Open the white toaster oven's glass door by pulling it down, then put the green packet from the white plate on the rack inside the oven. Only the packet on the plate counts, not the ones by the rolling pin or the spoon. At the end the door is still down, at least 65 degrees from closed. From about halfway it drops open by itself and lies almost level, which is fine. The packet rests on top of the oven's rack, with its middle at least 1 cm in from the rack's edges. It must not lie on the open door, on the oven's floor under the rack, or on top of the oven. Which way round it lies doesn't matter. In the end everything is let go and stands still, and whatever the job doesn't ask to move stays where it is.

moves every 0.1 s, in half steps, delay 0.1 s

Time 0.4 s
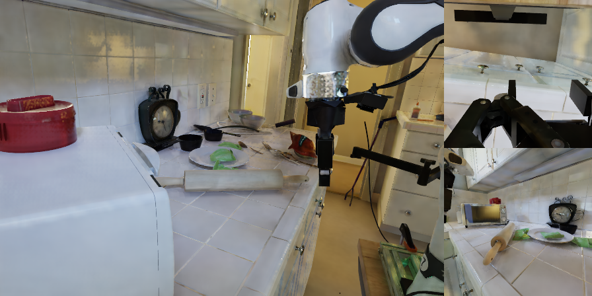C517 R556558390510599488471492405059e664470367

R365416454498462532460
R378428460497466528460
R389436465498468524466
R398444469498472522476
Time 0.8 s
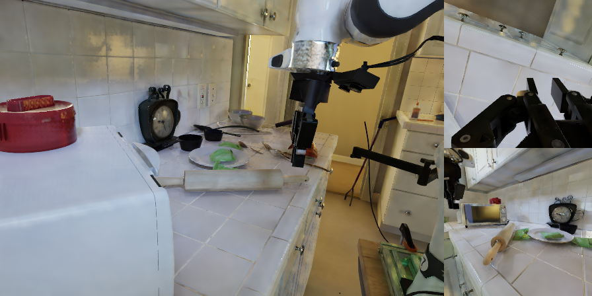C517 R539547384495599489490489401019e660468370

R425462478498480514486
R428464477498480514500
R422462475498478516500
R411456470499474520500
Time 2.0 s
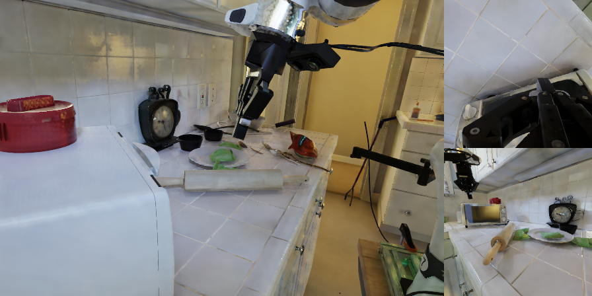C517 R508532373473595486521491403000e646463375

R426474476498482514500
R422474475498480516500
R416472474500478516500
R408470472499476520500
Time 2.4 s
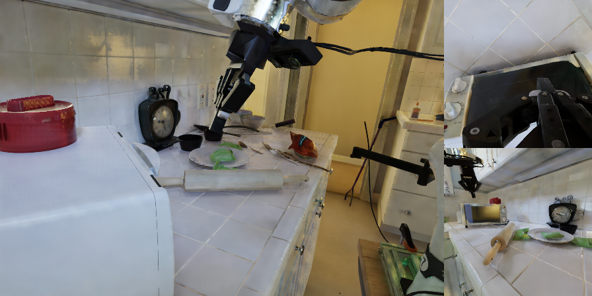C517 R499529370468593484529493405000e640462376

R423476478498482516500
R431480480498484514500
R438480484499484512500
R442480485499484510500
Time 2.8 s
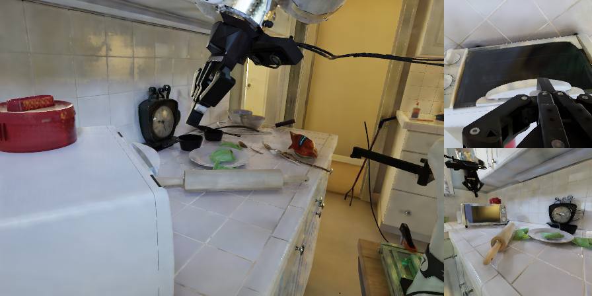C517 R488526366461590481539497408000e633462376

R448480486497486510500
R454484488498488508500
R459486491498490508500
R465486493498492508500
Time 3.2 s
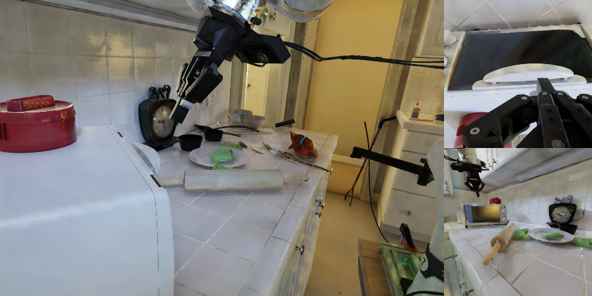C517 R483524364459589479544498410000e629462376

R467486491498492508500
R469488492498492508500
R469488492498492506500
R474490495498494506500
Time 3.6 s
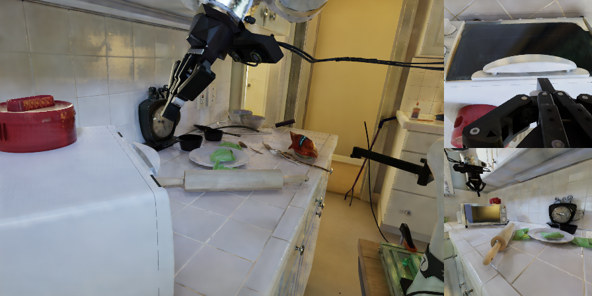C517 R480523363457588478546500411000e627462376

R478492496499494504500
R484492498
R486492498
R488492499
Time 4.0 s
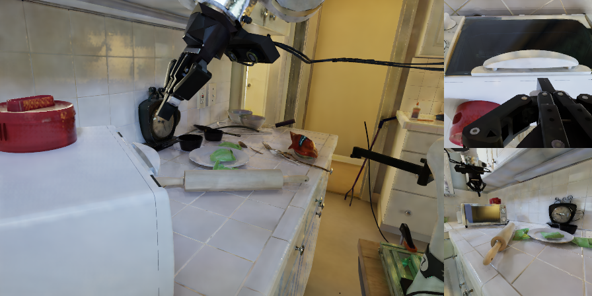C517 R478523363457587477547500412000e626462376

R488494499
R490496499
R492498498
R496500499
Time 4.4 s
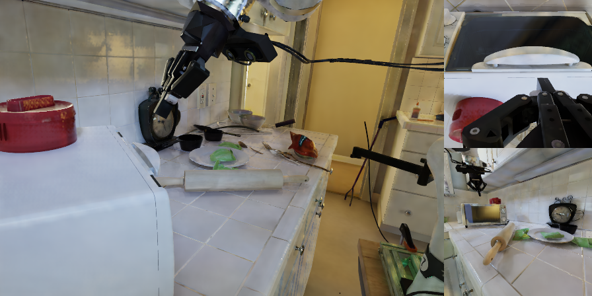C517 R477522363456587476548500412000e625462377

hold
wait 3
R486518492
R467536483
R451558475
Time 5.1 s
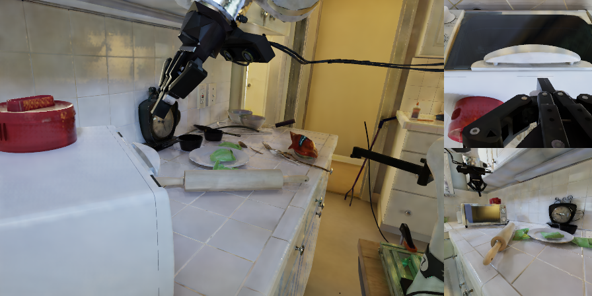C517 R476523362456587476548500413000e623462377

R439574472
R452566477
R469552486
R483530493
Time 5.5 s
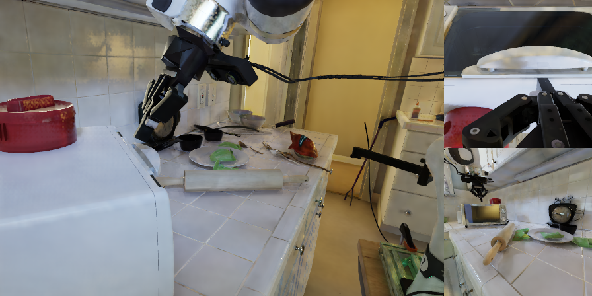C517 R470531359456587476548500413000e617462376

R495514497
R499508498
R501508498
R501512498
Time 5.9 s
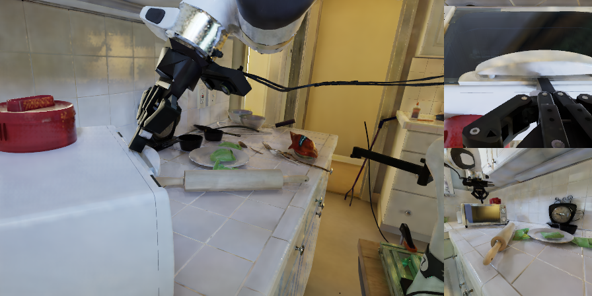C517 R468536359457587476548500412000e614463376

R502516499
R508518500
R514518504
R527520509
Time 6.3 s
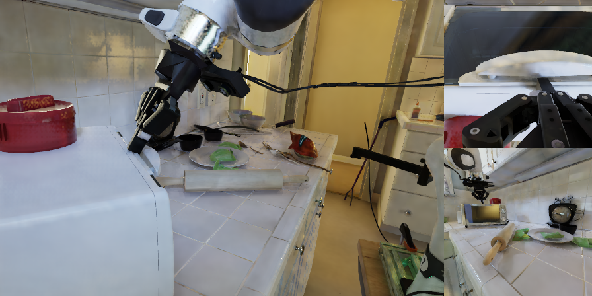C517 R467536359456587476548500413000e613463376

R538522514
R555526525
R572528533
R588536544
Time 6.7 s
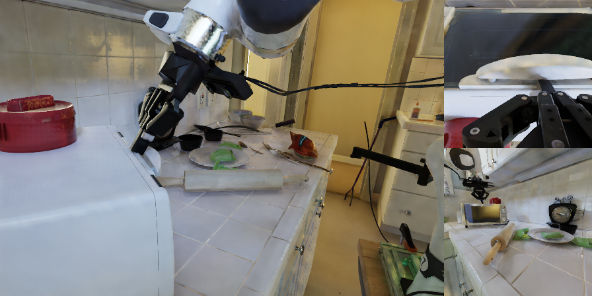C517 R469537360455586475549500413000e616463376

R603544550
R611556556
R617566558
R596562544
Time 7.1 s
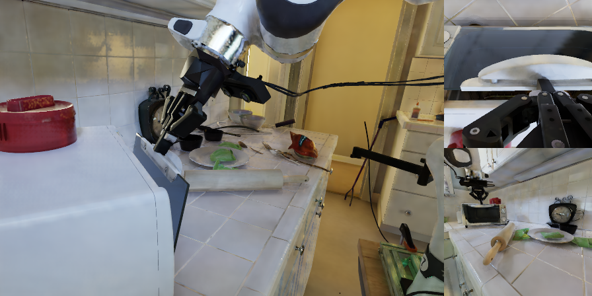C517 R478539365455586475549500413000e623462377

R593570539
R590578536
R573568528
R573578528
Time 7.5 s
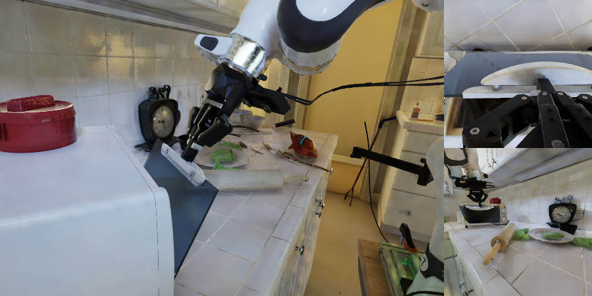C517 R488544371455586475548500412000e632462378

R573584528
R572590525
R570594525
R570576525
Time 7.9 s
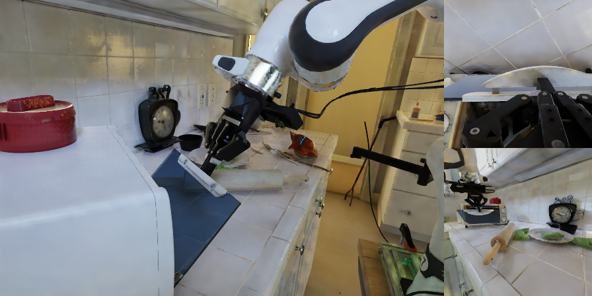C517 R495552375456586475548499412000e636462379

R565556521
R552530514
R548490531502514499526
R546460547503528497526
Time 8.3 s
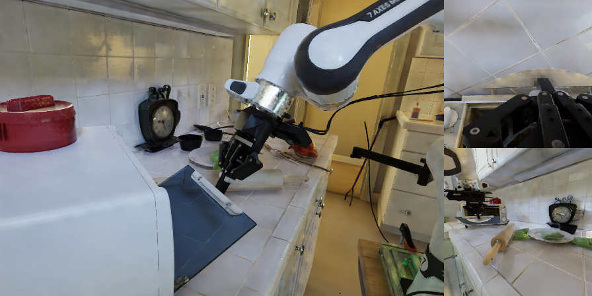C517 R503562379458587476548499412001e638462379

R538458543503526497523
R538472527503518495513
R535488509503510495500
R531500502503506495500
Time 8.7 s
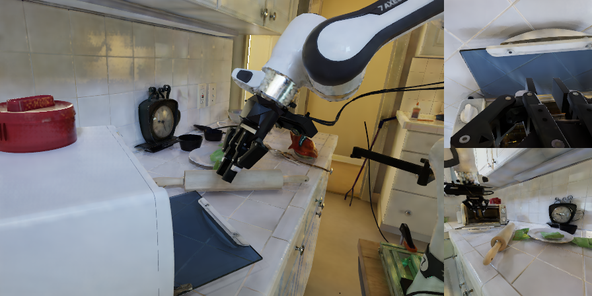C517 R505557385455587480540499408026e643463378

R527506501503504495500
R526506503503504495500
R522502504
R516498502
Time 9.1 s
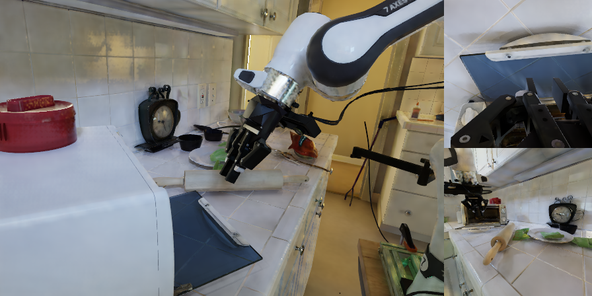C517 R506558385456588481538499408025e644463377

R510496501
R504498499
hold
hold
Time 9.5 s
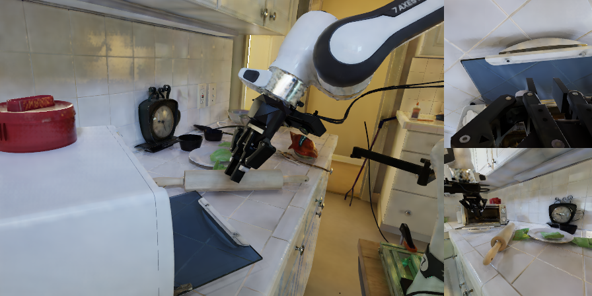C517 R509557385457588482538500407025e647463376

R496502501
R496502501
R496502501
R496502501
R496502501
R496502501
R496502501
R494498531501512498540
R493496560500524494540
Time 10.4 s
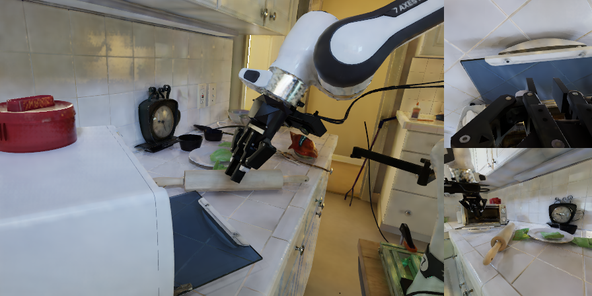C517 R509557385457588482537500407027e647463376

R492494578500530494540
R489492588500536492540
R488490592499538489540
R488490584499536489530
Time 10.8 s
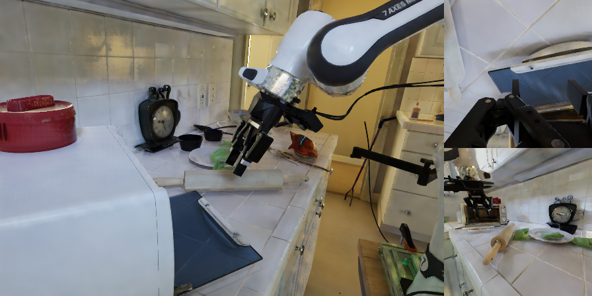C517 R509557396457590489523499403061e645463375

R485490587499536489521
R485492589499538489511
R486492583499536489500
R485494587499538489500
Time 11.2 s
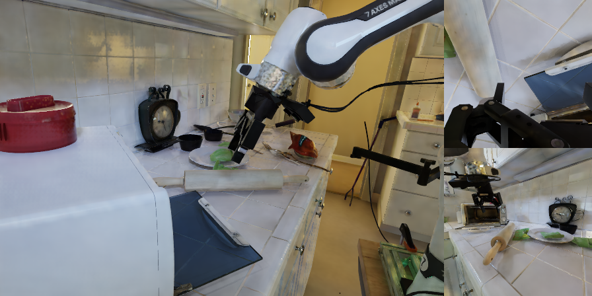C517 R508556410460591496504498400087e641462374

R485492589499538487500
R484492583499536489500
R484494585499538489500
R483494589499542489500
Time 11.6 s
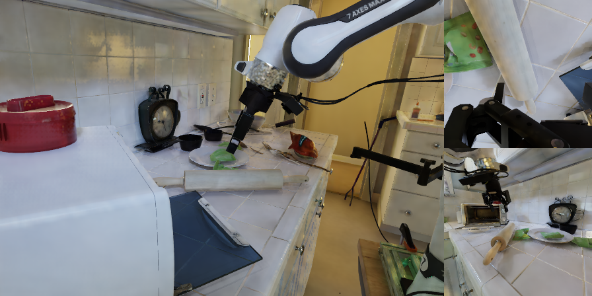C517 R508555423464593503485498401086e635462374

R485496575499536489500
R484496578500540492500
R482498584502544492500
R483498564502534494500
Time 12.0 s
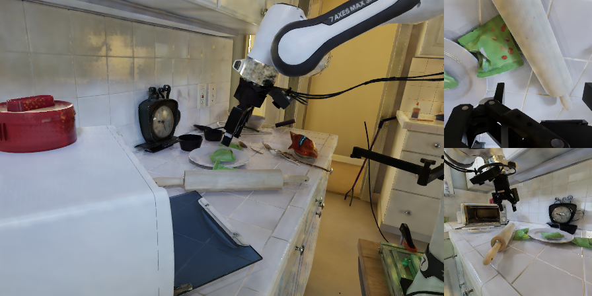C517 R508554435470595510466499406086e630462376

R484500568503534497500
R483500574506536500500
R485500575506534502500
R482502584509536504500
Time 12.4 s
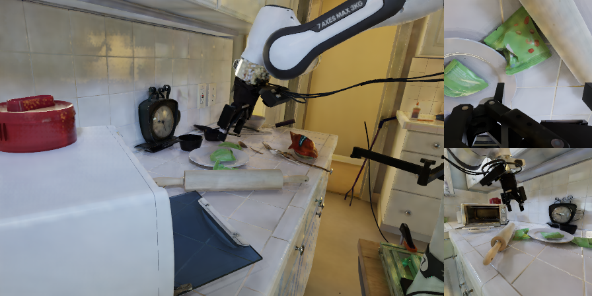C517 R507555446474595518449502414086e625462379

R480504592513538507500
R479506579513532507500
R477510579514536510500
R474512582518540511500
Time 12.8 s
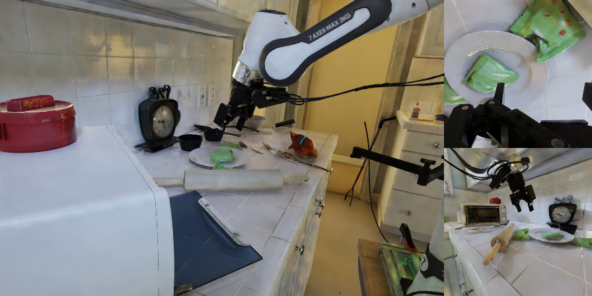C517 R507555459477593528434506425086e620462382

R476514585521546514500
R476518585523548516500
R475522580523548516500
R474522576521548516500
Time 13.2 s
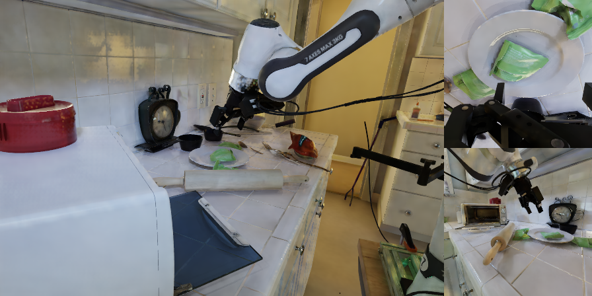C517 R507557472481588543418510443086e615463386

R473528571519544515500
R472530567517538515500
R476532560513532512500
R480526546510524509500
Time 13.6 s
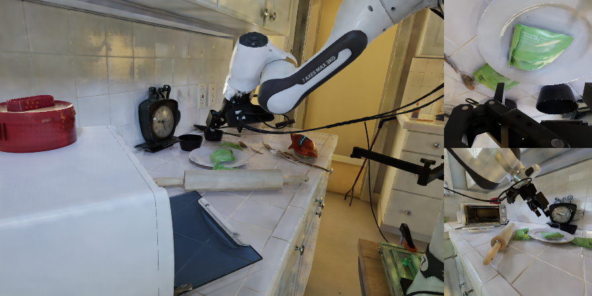C517 R506561482487582556407509464086e610465391

R482524539509520506500
R484520531509518506500
R485518525507516504500
R487516519507514504500
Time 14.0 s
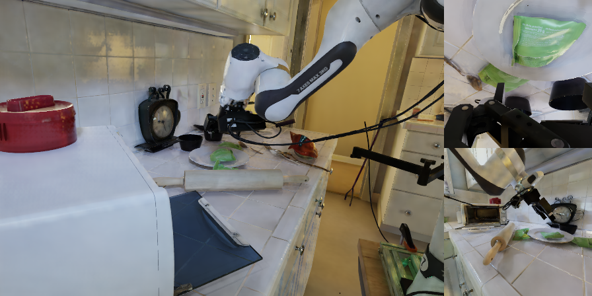C517 R505565488490579561403507475086e605467395

R486516515505512503500
R486514513505512503500
R486514513506510502500
R487514511506510502500
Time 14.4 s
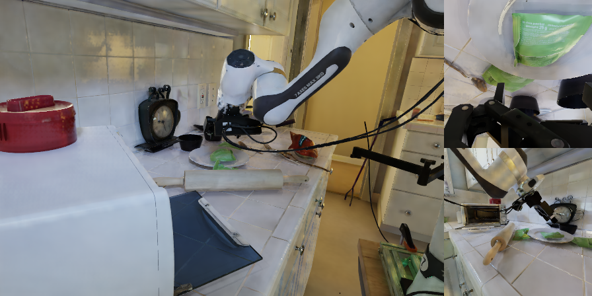C517 R505567491493577564402506482086e603469396

R486510507504506501500
R485508502
R486504498
R488502497
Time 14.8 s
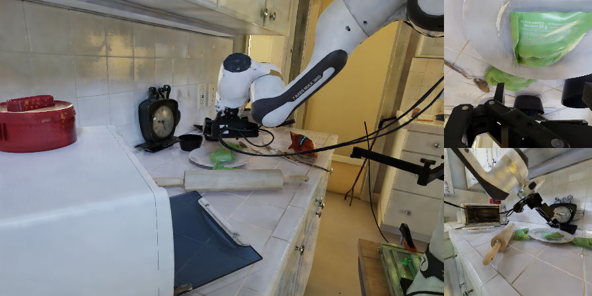C517 R505568492495576565401506485086e601470397

R488502497
R488502497
R490502497
R492502498
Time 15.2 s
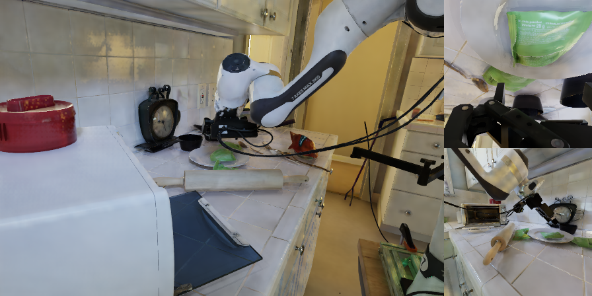C517 R504568492495576565401506485086e601470397

hold
hold
hold
hold
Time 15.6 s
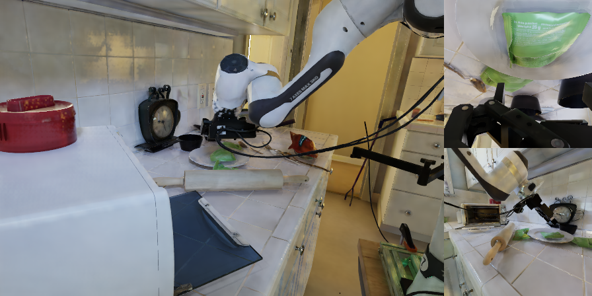C517 R503568492495575565401506485086e600470398

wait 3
R500522515
R499540527500498500500
R497552534500496500500
R492546529
R490544524
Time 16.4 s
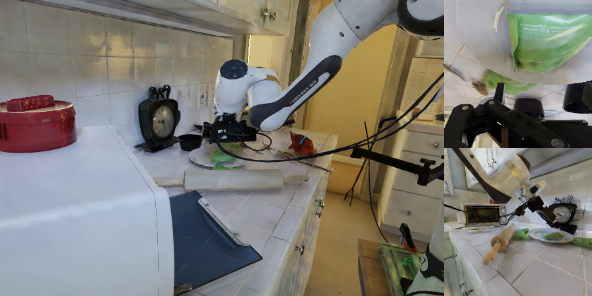C517 R505573495496575566401508485086e598472399

R489538518
R490534514
R491526510
R492522508
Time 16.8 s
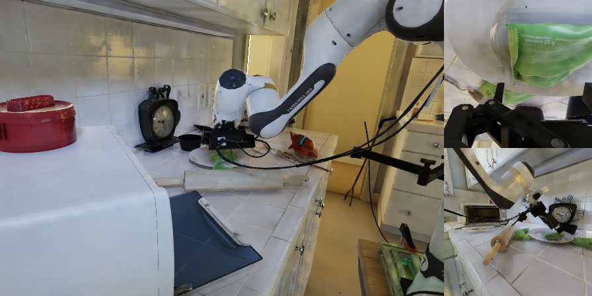C517 R504578497496575566401508485086e595474402

R492520506
R492520506
R494522507
R494522507
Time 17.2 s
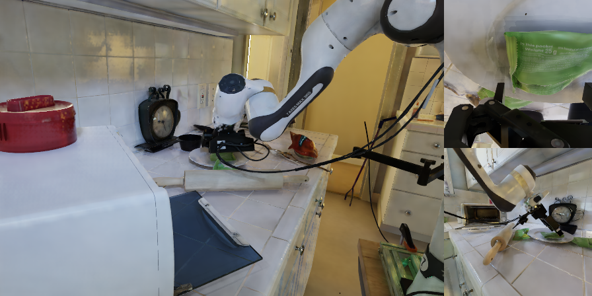C517 R504581498496575566401508485086e594475403

R493518504
R493512502
R493508502
R493504502
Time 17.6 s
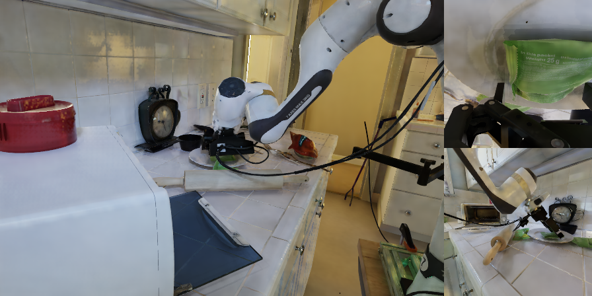C517 R504583498496575566401508485086e593476404

R494502500
R494504500
R496504501
R498504501
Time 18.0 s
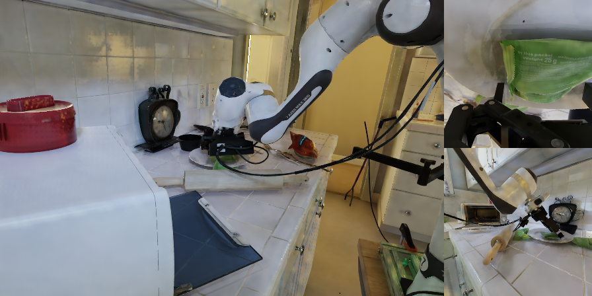C517 R503583498495575566402507484086e593476404

hold
hold
hold
hold
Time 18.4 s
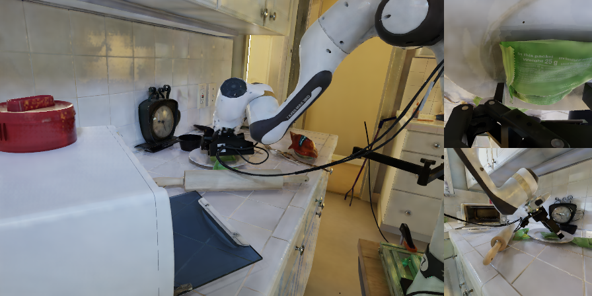C517 R503584499494575565402506484086e593476405

hold
R501498498500500500460
R501498498500500500460
R501498498500500500460
R502500499501500498460
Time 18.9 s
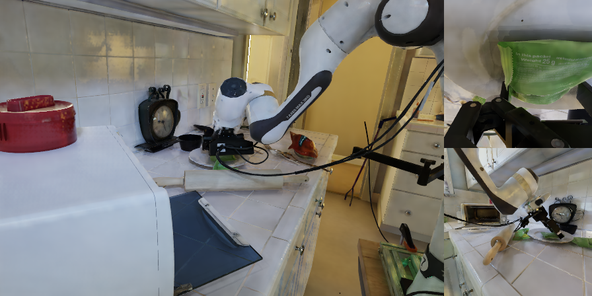C517 R503584499493575565402506484077e593476405

R502500499501500498460
R502500499501500498460
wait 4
R504480499
R502460499
